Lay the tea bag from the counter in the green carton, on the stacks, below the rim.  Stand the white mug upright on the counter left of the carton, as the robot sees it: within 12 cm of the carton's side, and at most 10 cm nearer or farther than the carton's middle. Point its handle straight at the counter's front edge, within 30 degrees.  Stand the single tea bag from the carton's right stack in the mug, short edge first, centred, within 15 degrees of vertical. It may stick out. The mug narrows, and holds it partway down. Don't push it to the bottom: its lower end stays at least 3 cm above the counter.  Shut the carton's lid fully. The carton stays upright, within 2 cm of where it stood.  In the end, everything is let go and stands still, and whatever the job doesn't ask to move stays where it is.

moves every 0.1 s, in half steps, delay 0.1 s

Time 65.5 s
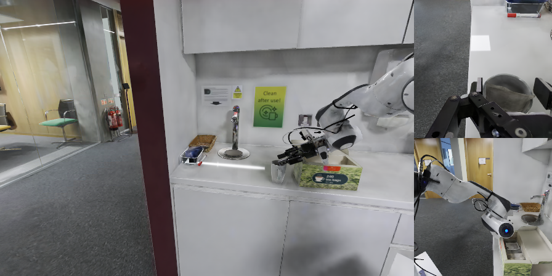C518 R583606474415547524526499596079e635512358

R500500497499500499508
hold
hold
hold
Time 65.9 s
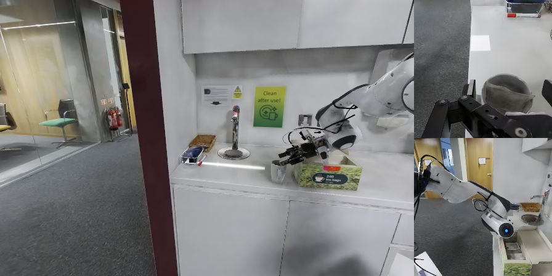C518 R583606474415547524527499596087e635512358

hold
hold
hold
hold
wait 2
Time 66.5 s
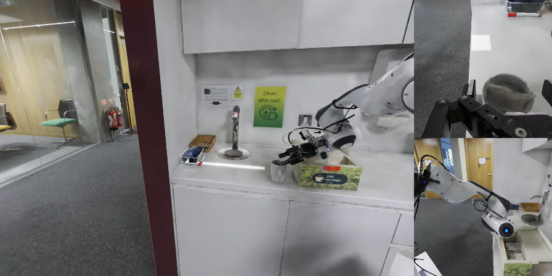C518 R583607474415547523526500596087e635512358

R528470493
R556442486
R595410479503506500500
R625386470501508501500
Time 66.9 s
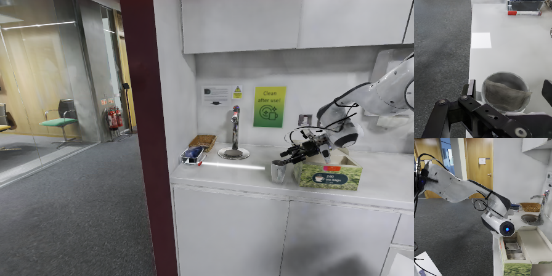C518 R588602474416549524527499596087e638510355

R653402472499510504500
R670428477499510504500
R681462489497510506500
R680490502499510504500
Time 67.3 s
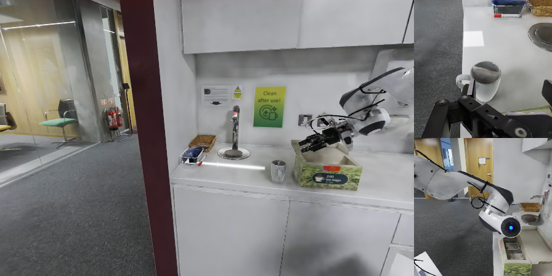C518 R613589473418549529533498594087e646506348

R678504513497510503500
R675506525499508501500
R676508533500506500500
R677512540500504497500
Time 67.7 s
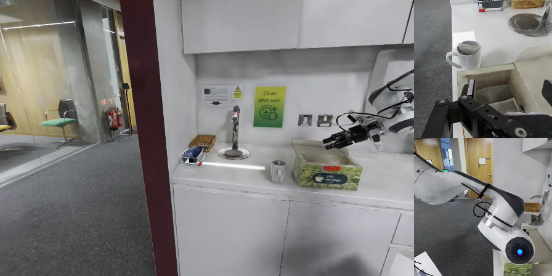C518 R640587474420548535540501592087e651507350

R680514543501504496500
R682516544501504496500
R658516541
R633516538501500496500
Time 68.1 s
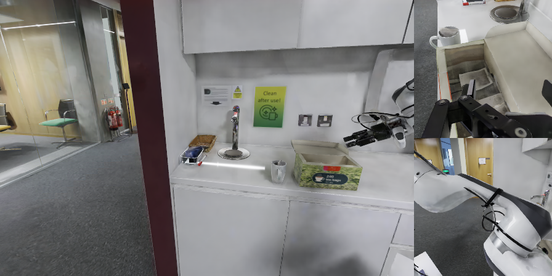C518 R667587478423550539546501589087e655511358

R584514533
R542512528
R512508522504494501500
R501504517504494501500
